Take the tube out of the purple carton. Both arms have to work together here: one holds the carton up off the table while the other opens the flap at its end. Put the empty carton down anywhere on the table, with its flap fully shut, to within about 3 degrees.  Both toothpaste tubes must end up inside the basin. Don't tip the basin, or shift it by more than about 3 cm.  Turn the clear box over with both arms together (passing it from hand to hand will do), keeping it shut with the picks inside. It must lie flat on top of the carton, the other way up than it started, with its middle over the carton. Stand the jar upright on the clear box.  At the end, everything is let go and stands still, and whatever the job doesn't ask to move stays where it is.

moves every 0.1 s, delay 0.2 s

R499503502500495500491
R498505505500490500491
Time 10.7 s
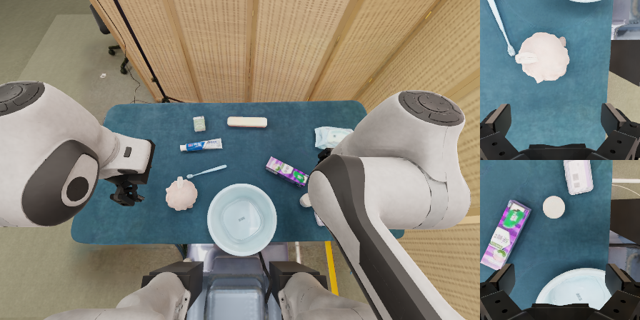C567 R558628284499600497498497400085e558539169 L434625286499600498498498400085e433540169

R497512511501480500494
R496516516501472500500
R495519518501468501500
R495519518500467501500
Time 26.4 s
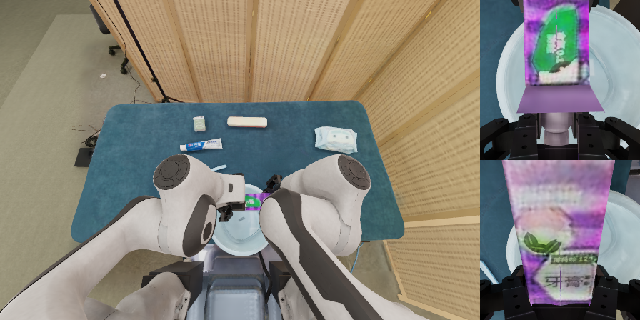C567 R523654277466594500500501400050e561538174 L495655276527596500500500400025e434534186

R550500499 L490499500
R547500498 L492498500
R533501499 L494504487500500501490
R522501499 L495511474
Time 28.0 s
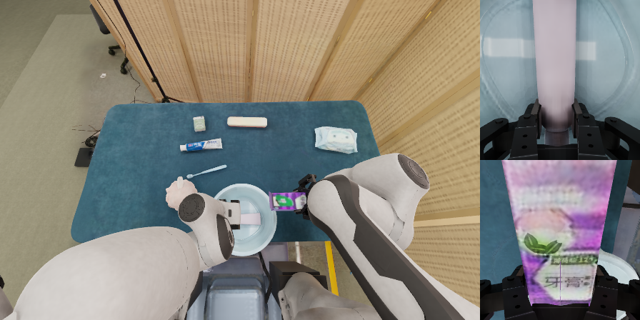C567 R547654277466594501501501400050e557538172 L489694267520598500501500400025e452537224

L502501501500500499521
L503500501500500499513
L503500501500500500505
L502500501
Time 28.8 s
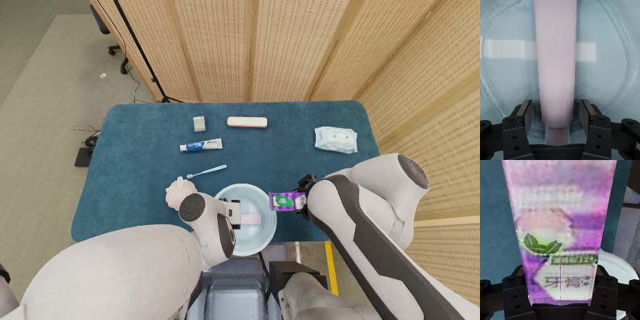C567 R547654277466594501501501400050e557538172 L489694267520598500500500400046e452537224

L502486500
L504473500
L510450501499500496460
L513439503499500493460
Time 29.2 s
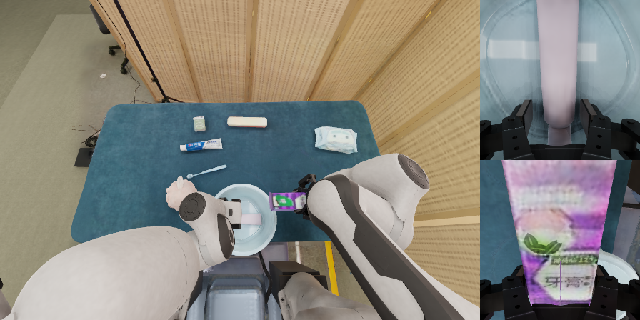C567 R547654277466594501501501400050e557538172 L491689268521598501500501400046e448536216

L518433508499500490460
L518437508499500489466
L520439509499500489475
L520438510499500489484
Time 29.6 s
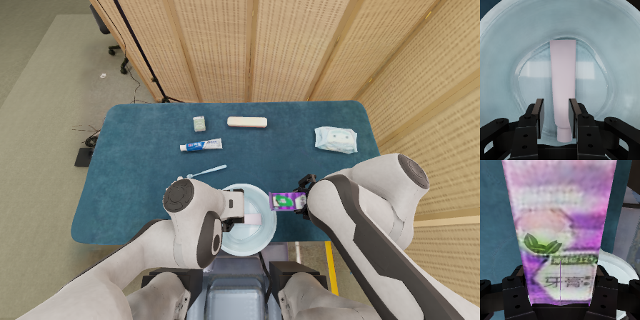C567 R547654277466594501500501400050e557538172 L499660272536593501501500400011e434534191

L521439509499500489493
L522442508499500488500
L534461505500500488500
L547476502500500488500
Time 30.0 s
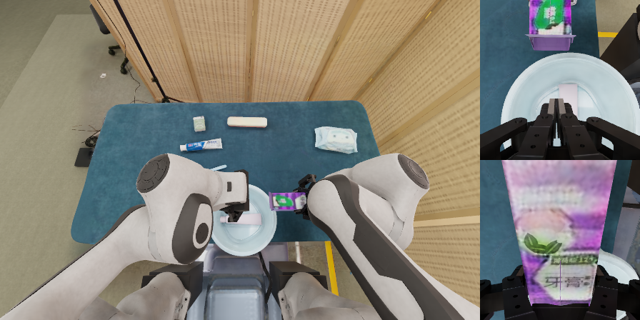C567 R547654277466594501501501400050e557538172 L507638276549587501501500400001e428535182

L546496500500500491499
L538502502500500493499
L519514501500500497499
L508523499
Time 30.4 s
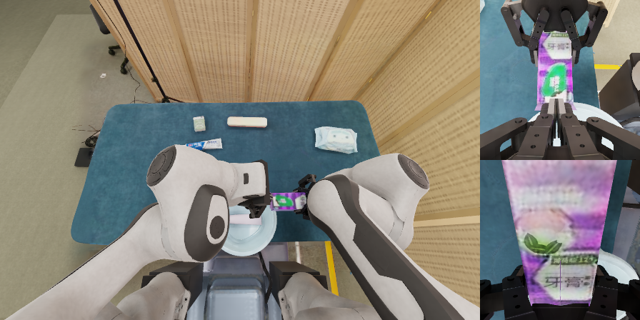C567 R547654277466594501501501400050e557538172 L524632277561579501501500400001e429534187

L492522499500500502499
L484514500500500503499
L480513499500500506499
L480519499499500508499
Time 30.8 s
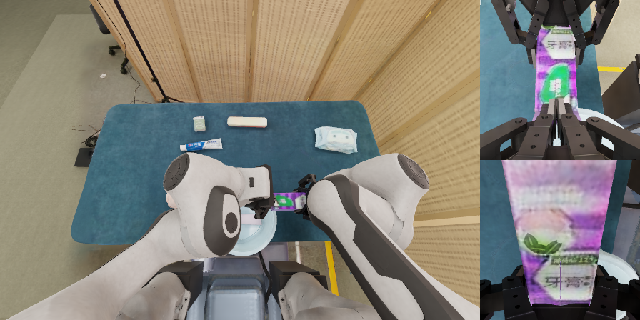C567 R547654277466594501500501400050e557538172 L524640277560580501501501400001e432533193

L489525499499500508499
L498526500500500508499
L507522499500500505499
L512515500
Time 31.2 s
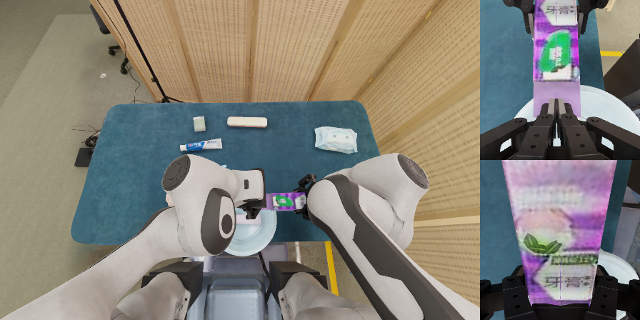C567 R547654277466594500500501400050e557538172 L519649277551586500501500400001e434533195

L514509500
L515508499
L511505499
L507502499
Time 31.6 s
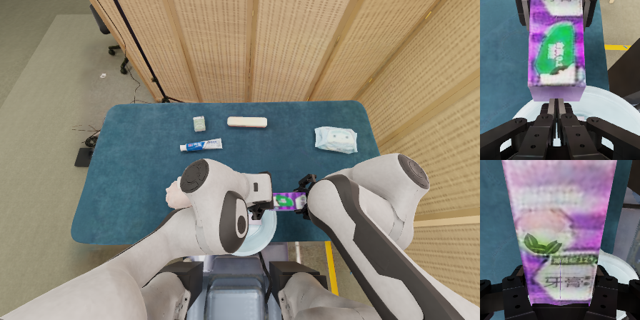C567 R548654277466594501501501400050e557538172 L524654277550587500501500400001e438532201

R497499499 L505500499
R497499499 L504500498
R497499499 L498501498
R497499499 L492502498
R497499500 L485504498
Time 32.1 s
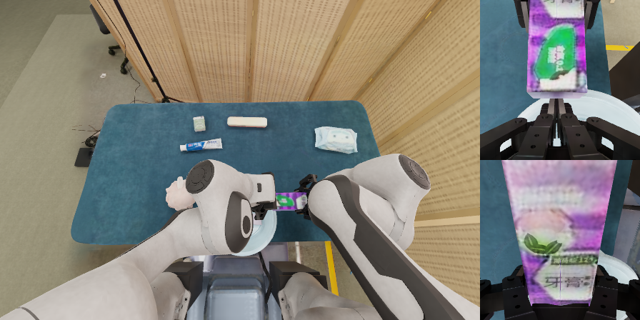C567 R548654277467594501500501400050e557538172 L524654277550587500501500400001e439532202

L480504499
L485502498
L492500498
L499499498
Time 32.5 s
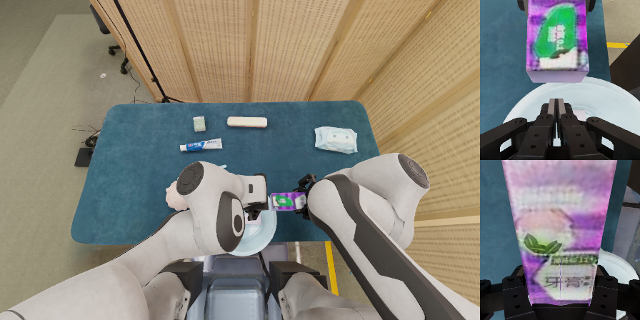C567 R547653277466594500501501400050e557538172 L518656277550587501501500400001e438532201

hold
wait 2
R500505507 L495492499
R499509514 L490483499
R496519533 L475480511500500503540
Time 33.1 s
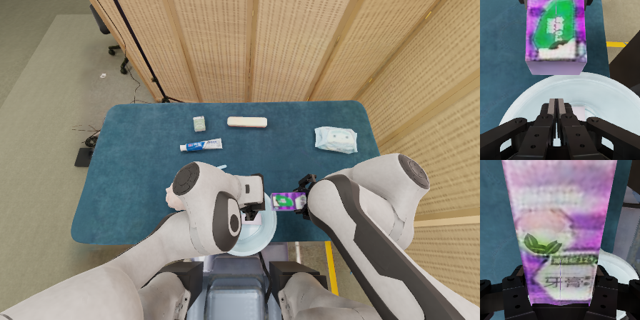C567 R548654277466594501500501400050e557537177 L517656277550587500501500400001e436532199

R494526546 L465483522499499505540
R494532555 L457499540498498509540
R494532555 L457509548499498510540
R494530552 L458516553499497512540
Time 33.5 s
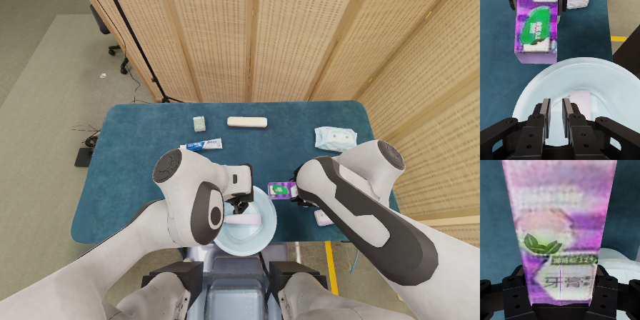C567 R546665293467594500501500400050e558533199 L504649285545589501503500400021e434533197

R494532547 L458515552498497511532
R496541529 L457512552499497511524
R497547515 L456513551499498511515
R498542503 L457514551499498512507
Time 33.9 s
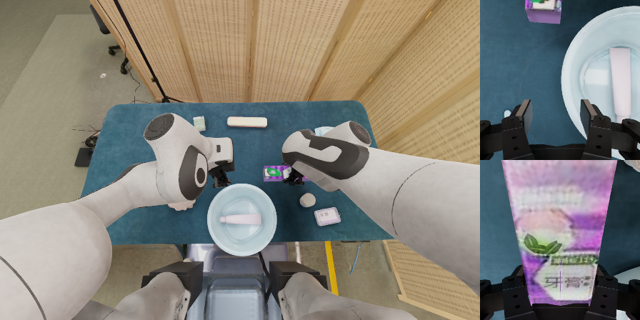C567 R545679311466594500501500400050e557537228 L486655307531595502507499400055e438533211

R498533503 L458513551498497512500
R498519503 L457512553498497511500
R499514502 L456513553499497511500
R499508502 L458513551499497511500
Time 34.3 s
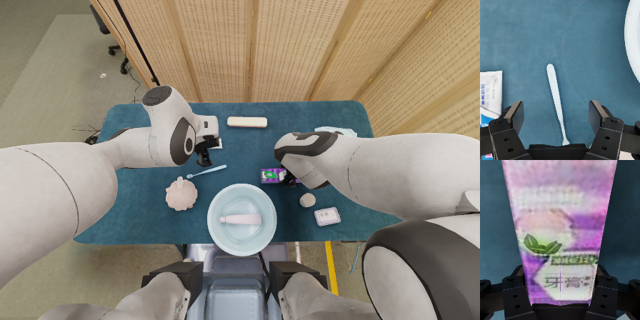C567 R545693312466594500501500400050e556542242 L468661328515599501511499401062e439537229

R498504502 L461512548499498511500
R498501501500500500520 L472508535499498508500
R498501501500500500520 L481504523499498505500
R499501501500500500520 L494501508
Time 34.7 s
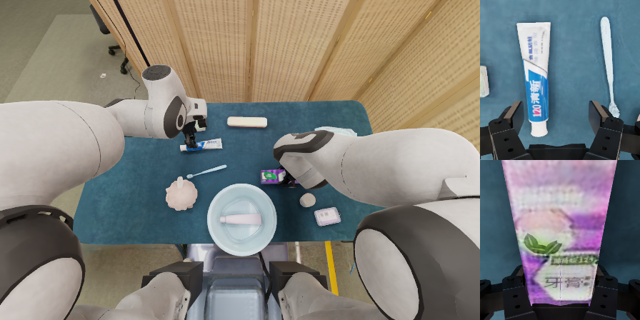C567 R545696312466594500501500400050e556544245 L452666347502600500515500401062e438543243

R499501501500500500513 L498500503
R499501501500500501505
hold
hold
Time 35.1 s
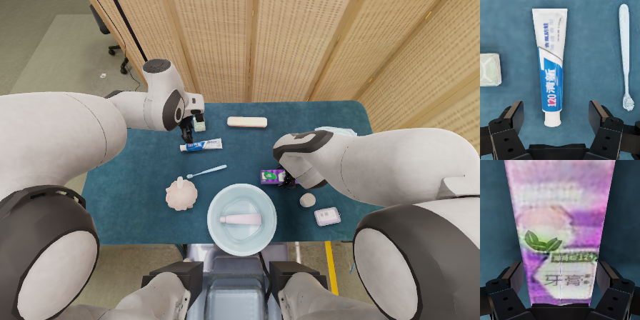C567 R544696312466594500501500400070e556544245 L450667349500600500515500401062e438545247

hold
hold
hold
hold
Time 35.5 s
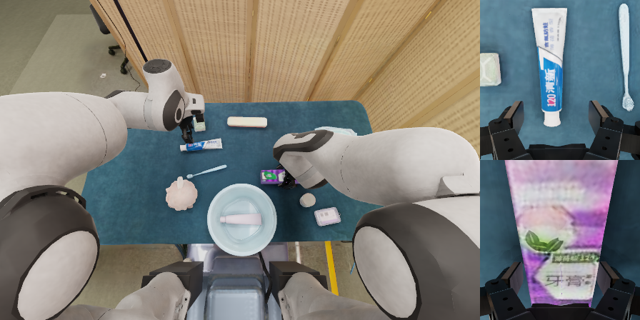C567 R544696312466594500501500400071e556544245 L450667349500600500515500401062e438545247

hold
R503491500 L500508501
R506483500 L501516502
R515466496500499497515 L503537505
R522456490500497494515 L504549507
R532466472500496491511 L503552506
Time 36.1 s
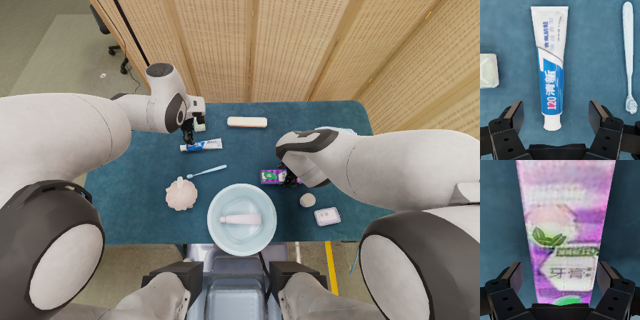C567 R547690313466594501501501400074e557541239 L451673349500600500516500401062e439548251

R539482457500496491500 L501545504
R545496448500496489500 L500529502
R545492451501495489500 L500522501
R542489453501495490500 L500511501
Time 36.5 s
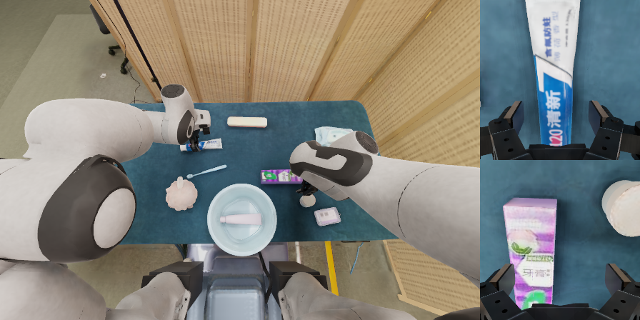C567 R562680298479598499508501400085e560535220 L451693351500600500515500401062e440556260

R543491451500495490500 L500506500
R543493453500495490500 L500502500500499500460
R540492455501496490500 L500502500500499500460
R528493467501497493500 L500501501500500500460
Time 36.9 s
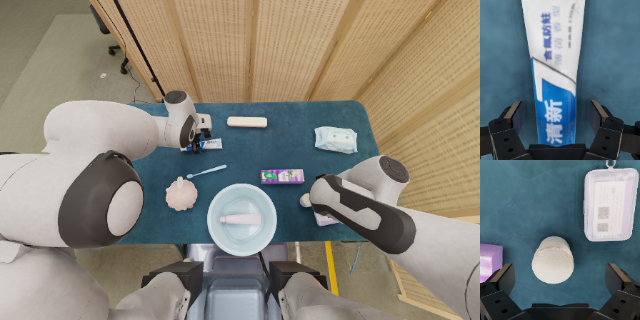C567 R580676279492600499516500401085e561533202 L451696351500600500516500401059e441558262

R518496478501498495500 L500500501500500500460
R506499492 L500499500500500500460
R503500497 L499500500500500500464
L499500500500500500464
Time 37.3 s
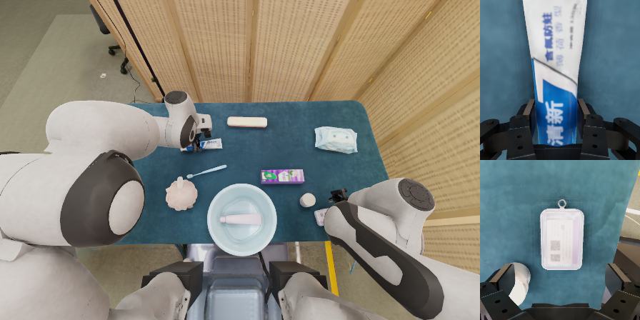C567 R589675269500600500518500402085e558533190 L451697351500600500516500401036e441559263

L499500500500500500464
L500500499
R502504501 L500491499
R505509502 L500482499
R513522502 L507468489500498500490
R519530504 L513462477500496500490
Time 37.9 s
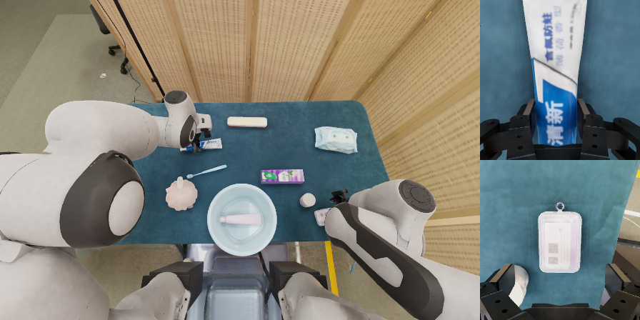C567 R589676269500600500519500402085e559533194 L451694351500600500516500401036e441556260

R515535503 L524468458500493500490
R507534503 L528476448500491500490
R500527502 L531482444500491500490
R501521502 L530481446501490500490
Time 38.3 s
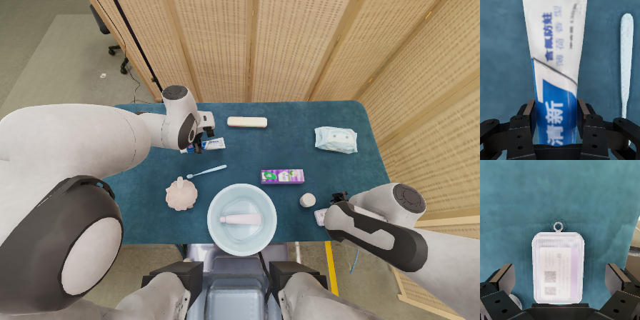C567 R594689270500600500519500402085e565533212 L459681337500600499525499403036e442546247

R501515501 L529479447501490500490
R501513501 L529479446501491500490
R500509501 L530479447501491500490
R501506501 L530479447501491501490
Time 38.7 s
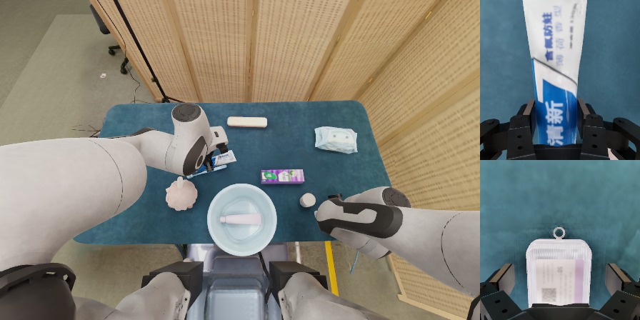C567 R594696270500600500519500402085e568536224 L472673314500600499539499408036e442537229

R501503500500501500460 L529479447500491501490
R501502500500501500460 L529479446500491500490
R500502500500500500460 L529479446500490500490
R500501500500500500460 L530479446501490500490
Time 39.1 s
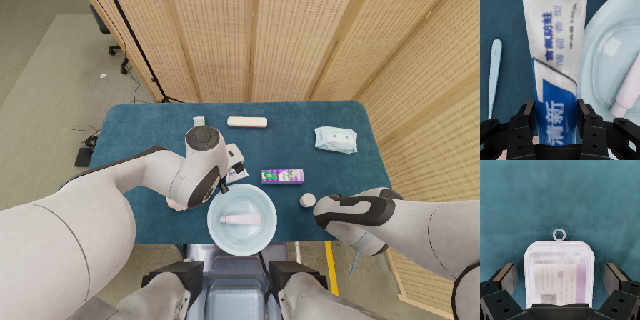C567 R595697270500600500518500402072e568537227 L485665292500600499551499414036e438533210

R501501500500500500460 L529483449501491501490
R501501500500500500460 L527487452500491500490
R501501500500500500460 L518507466500493500490
R501501500500500500460 L512523478500496500490
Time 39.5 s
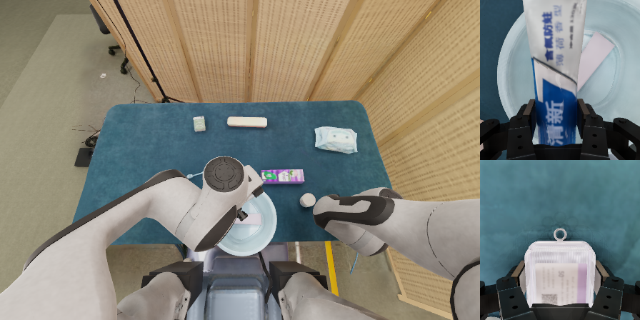C567 R594697270500600500518500402058e568537228 L497658271500600499562500422036e435532196

L504544493
L503552499
L502547503
L501538503
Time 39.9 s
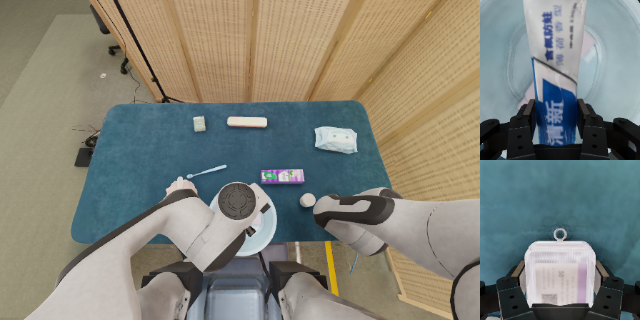C567 R594697270500600500518500402058e569537228 L500673264500600498565499424036e439533201

L502522503
L501515502
L501507502
L501504501
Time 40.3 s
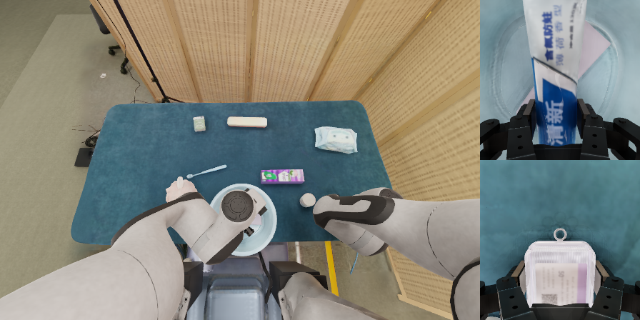C567 R594697270500600500518500402058e569537228 L500685265500600499565499424036e447534214

L501502501501500500524
L501502500501500500524
L500501500501501500524
L500501500500501500517
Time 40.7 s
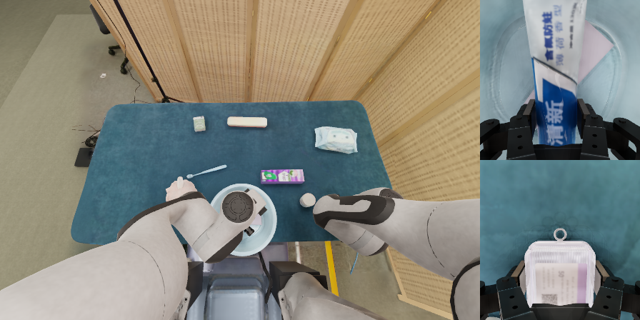C567 R595697270500600500518500402058e569537228 L500686265500600500565500424043e448535216

L500500501500500500509
hold
hold
hold
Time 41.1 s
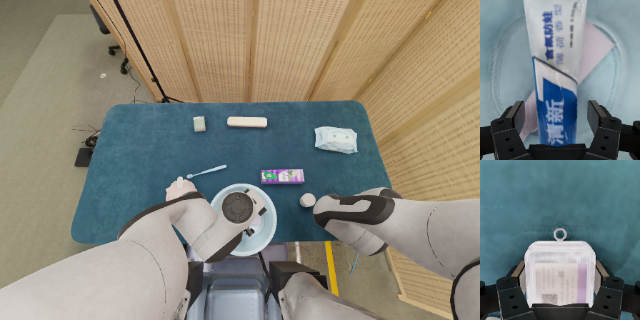C567 R595697270500600500518500402058e569537228 L500686265500600500565500424060e448535216

hold
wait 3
R500492500 L500491500
R500484500 L500482500
R499461499 L501467501503503491525
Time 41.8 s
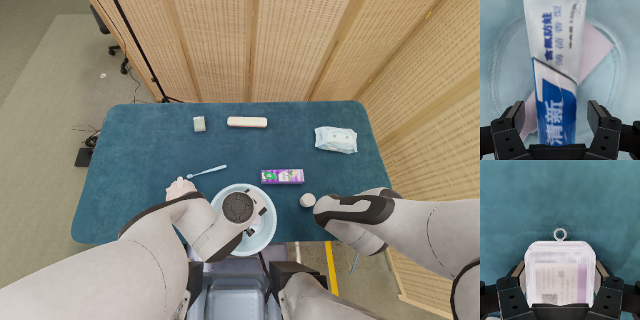C567 R595697271500600500518500402057e568536222 L500685265500600500565500424060e446534213

R498446498 L501461501506507483525
R487445502498501512490 L496465508509509474522
R473455507497502525490 L494472517510510471513
R454471519496502532490 L496475529512511468505e453501520
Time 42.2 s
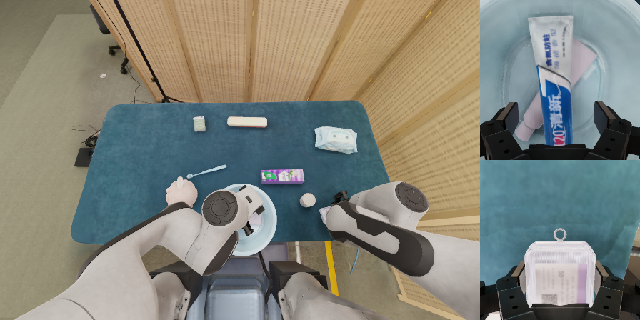C567 R594678270496600500517501401057e566533204 L500671267519598506558494419080e437532203

R448478525497502530490 L495471533513513464500e446504525
R440484524497502530490 L493466536515514459500e439507521
R443483525498503530490 L491463540517515454500e442509518
R445480525498503530490 L492460545520517449500e450509519
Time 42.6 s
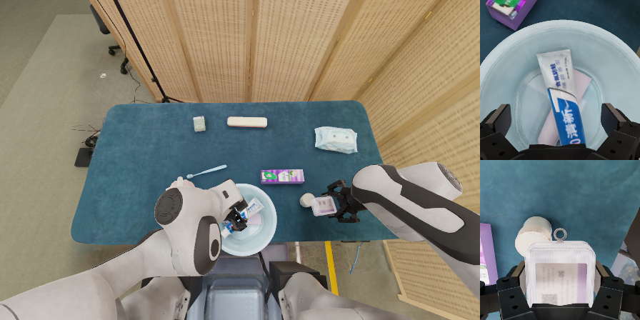C567 R572668279453588496513503401057e568533200 L500664275546588511547487413085e426533203

R444480525497503530490 L493454551523517445500e465508523
R444482524497502530490 L493448557525516441500e488505533
R445482525498502530490 L491445562527514441500e523502549
R445481525497503530490 L487447564526512445500e571504566
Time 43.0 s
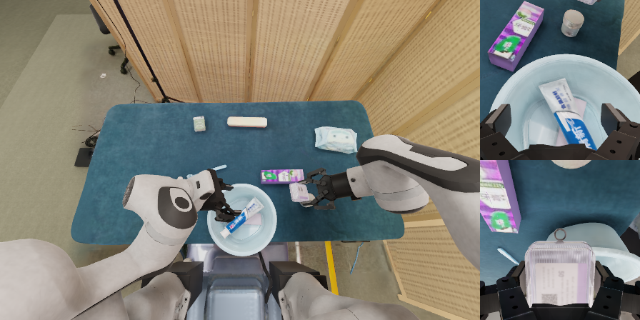C567 R549660288420559496507503400057e567534216 L499657282578562506524479405085e420534209

R445481524497503529490 L486453557524509454500e602512574
R467489515499501517490 L487461545519507463500e596518568
R469489514499501516490 L485467537517505470500e582524561
R462481518498502521490 L487472528514505476500e565527551
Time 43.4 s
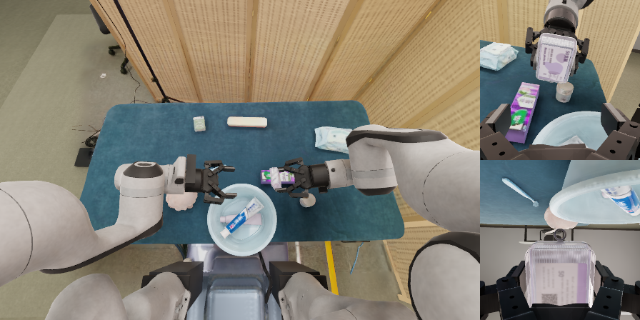C567 R527653298403524498503502400057e561540237 L497644297599516503505491401085e437537226

R461485516498501521490 L492484516508503486500e538520532
R474498512498500512490 L497497505501501496500
R492494505499501506490 L502498499
R499492501 L501496499
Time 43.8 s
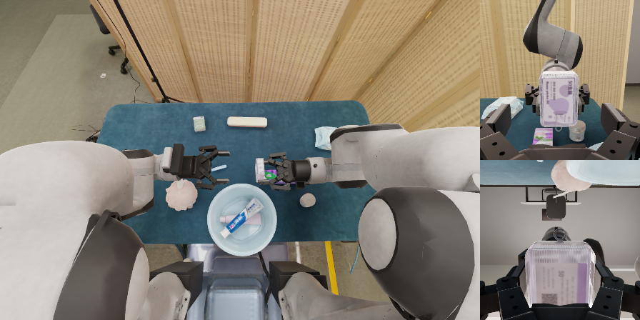C567 R515650303400502499501500400057e558545246 L494640303600500500500500400085e452543238

R501499499
R500499498
R500498498
R500498498
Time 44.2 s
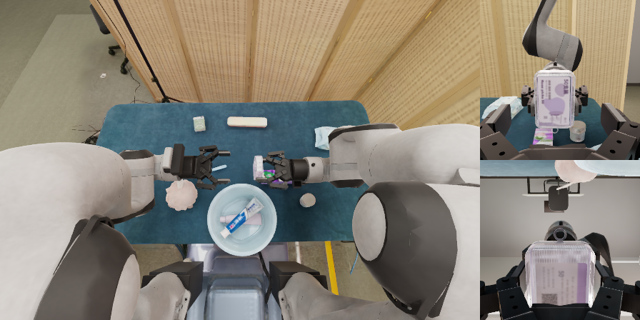C567 R515648303400500500500500400057e558546247 L495639303600500500500499400085e451542237

R500498499
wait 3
L508500500
L516500500
L534501501
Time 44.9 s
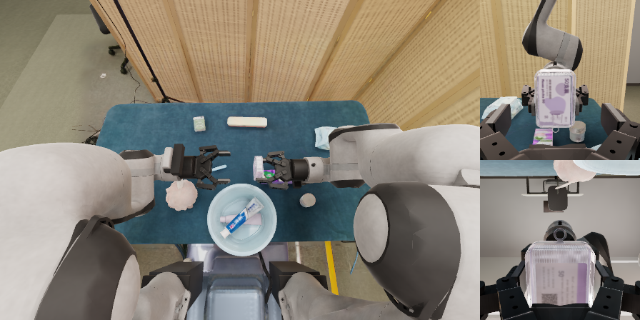C567 R515648303400500500500500400057e558545247 L496639303600499500500500400085e452542236

L546501501
L544501501
L535501502
L517500504
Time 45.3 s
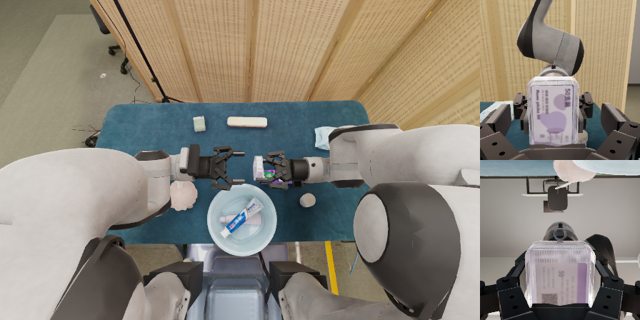C567 R515648303400500500500500400057e558545247 L511639302600500500500500400085e454541235

L509500503e497499499
L503500502500499501460e496499500
L502499501500499500460
L502500500500500500460
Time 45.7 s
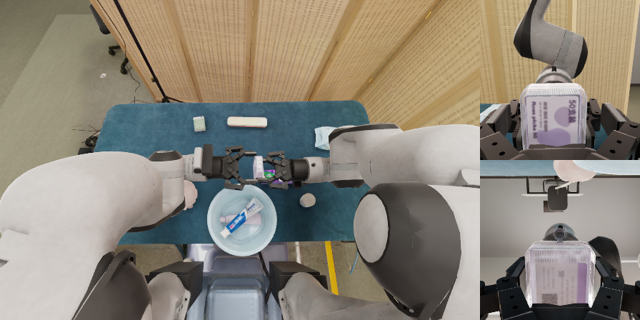C567 R515648303400500499501500400057e558545247 L516639303600500501501500400082e456541233

L501501500500500500460
L500501501500500500460
L501501500500500500460
L501501500500500500460
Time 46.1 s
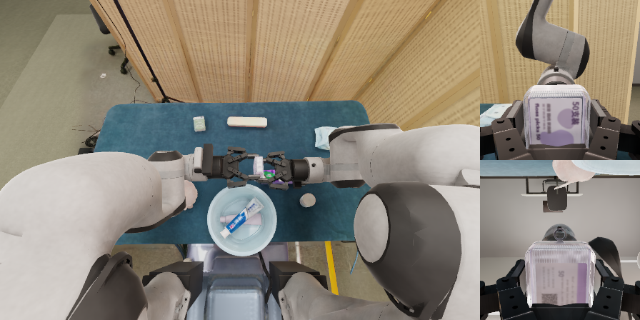C567 R515648303400500499501499400057e558545247 L516639303600500501501500400059e455541233

L501501500500500500460
R499500501500501500528
R500500501500501500528
R500500501500500500528
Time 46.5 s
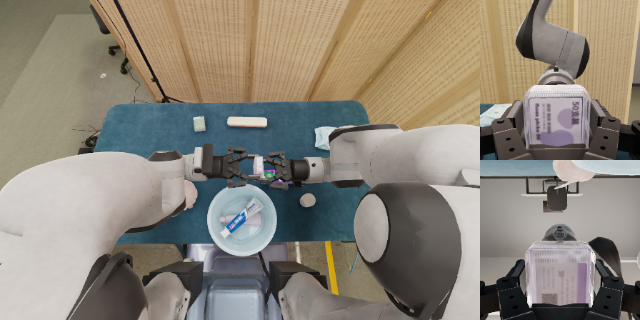C567 R515648303400500500500500400061e558545247 L517639303600500501501500400059e455541233

R502501499500499499521
R510502498500499499512 L498498502
R518502499 L499498501
R538505497500500491491 L493499500
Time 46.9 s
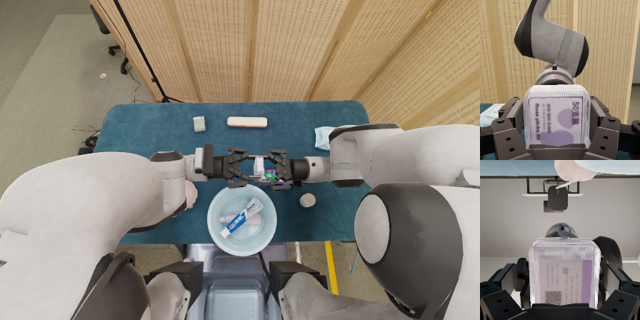C567 R515648303400500500500500400085e559545246 L517639303600500501501500400059e455541233

R551509494500500481491 L487501500
R557515487500500472494 L496510501500501512490
R553519480500499470500 L510519503500501523490
R551529476500499469500 L528522506500500531490
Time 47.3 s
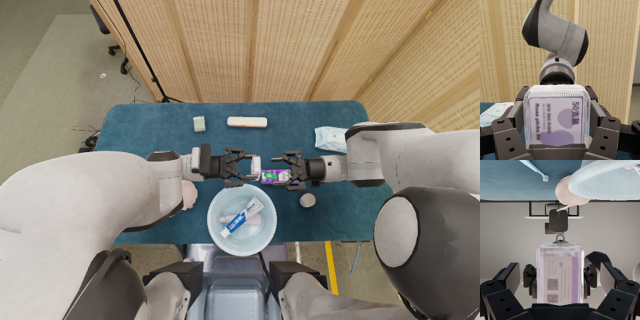C567 R537653301405530500500500400076e563540237 L514643304599511501501500400059e453540230

R551529477500499470500 L530524506499500531490
R553527478500500469500 L529529506499500533490
R552527477500500469500 L530526507500500532490
R550527478500500470500 L529526508500500532490
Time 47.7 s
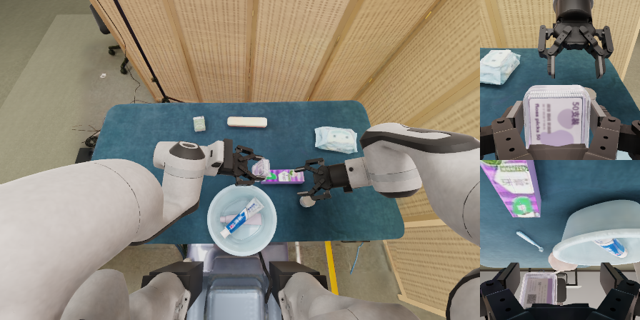C567 R557663294423564500500500400076e567535222 L525652305587549500500500400059e453538224

R549526478499499472500 L528528508499500532490
R536519484499499480500 L528527509500500533490
R522512489499500487500 L529525509500500533490e547522497
R509505494500500494500 L528525508500499532490e548528497
